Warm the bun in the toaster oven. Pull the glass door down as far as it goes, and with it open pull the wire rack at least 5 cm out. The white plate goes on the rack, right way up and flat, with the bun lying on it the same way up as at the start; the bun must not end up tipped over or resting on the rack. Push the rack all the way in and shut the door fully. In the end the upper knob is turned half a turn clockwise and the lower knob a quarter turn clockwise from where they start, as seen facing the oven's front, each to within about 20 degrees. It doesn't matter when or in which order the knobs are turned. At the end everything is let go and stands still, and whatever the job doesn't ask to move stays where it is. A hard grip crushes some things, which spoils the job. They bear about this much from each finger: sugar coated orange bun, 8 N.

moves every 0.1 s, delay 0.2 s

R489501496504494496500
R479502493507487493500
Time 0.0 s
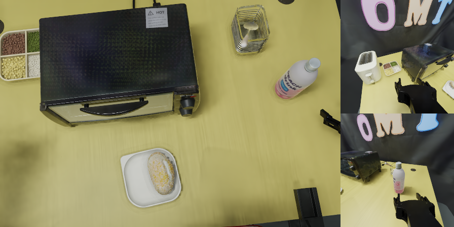C576 R604689300461556573588500547064e597647205 L400664285526561575595499467065e414641197

R473504490508485493500
R474503490508486493500
R473504490508485493500
R473503491508485493500
R473503490508486493500
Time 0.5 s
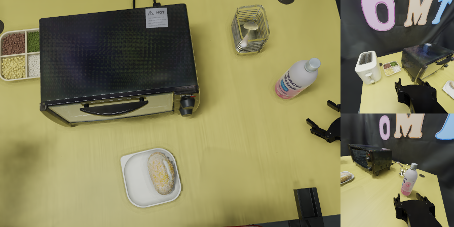C576 R594691296452552570574481565064e594648203 L400664285526561575595499467065e414641197

R473503490508485493500
R474503490508485493500
R474503491508485493500
R473503491508485493500
R474502490508485492500e499499495
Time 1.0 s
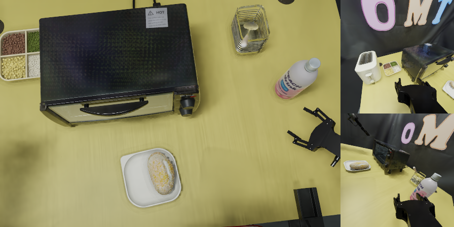C576 R581692291440549563550461577064e592649202 L400664285526561575595499467065e414641197

R474502490508485492500e500499494
R476503491508486492500
R476503491508486492500
R474503490508485492500
R475504490508485492500
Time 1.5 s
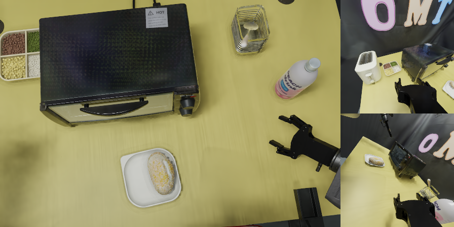C576 R566694285430549552518441579064e591649201 L400664285526561575595499467065e414641197

R475504490508485492500
R474503490508485492500e502499496
R473503491509485492500e503498496
R477504491509486492500 L512495501501507503486
R477504491508485492500 L525491502502514506486
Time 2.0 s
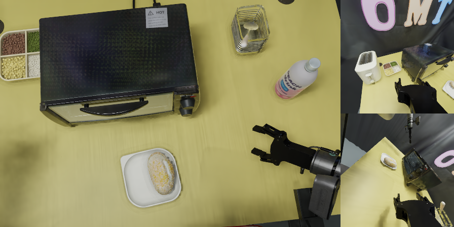C576 R552695279424552540487428569064e590650201 L400664285526561575595499467065e413641197

R476504491508485492500 L532488504502518506478
R475503491509485491500 L532489504502518506485
R474503491509485492500e503498499 L531491505502517507478
R474503492509485492500e506498500 L533493504502517507485
R482504493507488492460 L535494505502514505484
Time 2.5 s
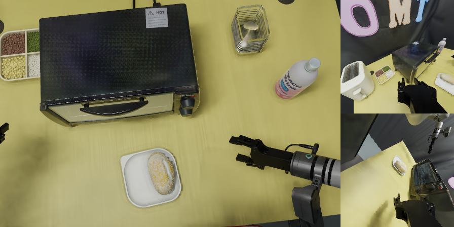C576 R541697274423557528462423551064e589650201 L412660286538562568583509445037e411640201

R484503494506489493460 L536495507502511504491
R484502495506490494460 L537496507501509503495
R483502495506490495478e506498503 L537499507501509503492
R483502495506490495489e508497504 L536501507501509504493
R486502496507490494500 L536501508501508503495
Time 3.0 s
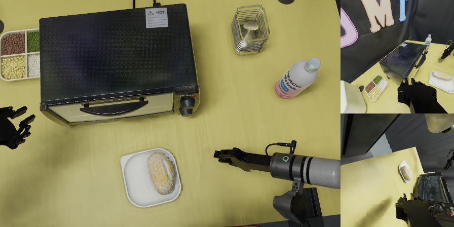C576 R531699270424563519444423531018e590650202 L430657290547564560568517429018e411640207

R485503496507490494500 L536500509502509503495
R484503495506490494500 L536501509502509503500
R483502495506490494500e506499510 L536501508501508503500
R483501496506490494500e508498511 L536501508501508503493
R488502497506491494500 L532501507502508503493
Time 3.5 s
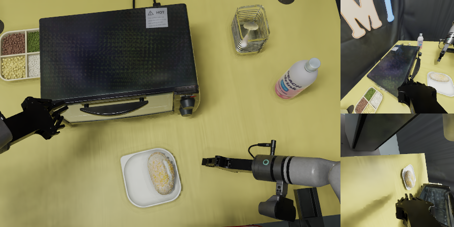C576 R522700266428568513433427512011e591650204 L448658294552567554556521420007e415642215

R490502498505492496500 L526501506501506502500
R490501498504494497500 L521501505501504502500
R493500499503496498500 L514500504501503501500
R492500498503496498500e506498507 L511502502
R492501497503495497500e507497509 L510504502
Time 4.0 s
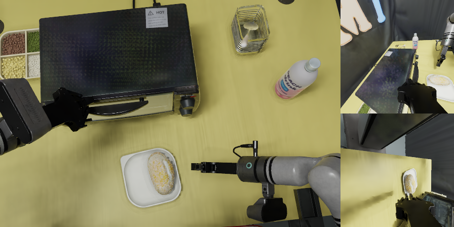C576 R516701264431572509427431496011e592650209 L461659297554568549546525415000e418642222

R494501499503495497500 L510503502
R495501500503496497500 L508502502
R495501499502497498500 L507501501
R495500498502497499500 L507501501
R496500499502497498500e505498507 L506502501
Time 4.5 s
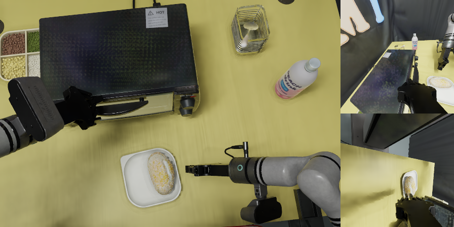C576 R513701263434575507425435488011e593649212 L465661298555568549545525414000e420644223

R495500499502497498500e506497509 L506502501
R497501500502497498500 L505501501
L503500501
hold
hold
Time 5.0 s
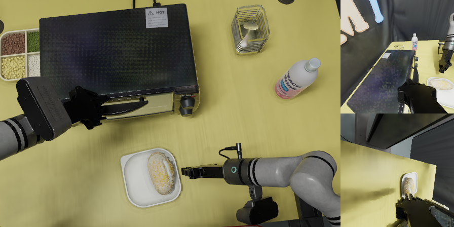C576 R511702262435576506424437482011e594649215 L468662298555568549545525414000e422644223

hold
R499508500
R498514500
R497513501
R498507501
R498506501
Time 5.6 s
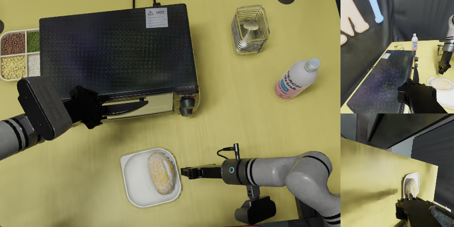C576 R510705262436577506424438482011e594649215 L468662298555568549545525414000e422644224

R498507500e505498500
R498507500e506497501
R500506501
R499506501
R498506501
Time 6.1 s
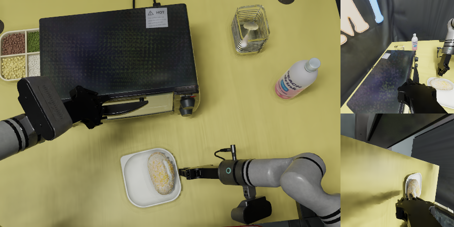C576 R509709262436576506424437482011e594649215 L468662298555568549545525414000e422644224

R498505501
R499502500
hold
hold
hold
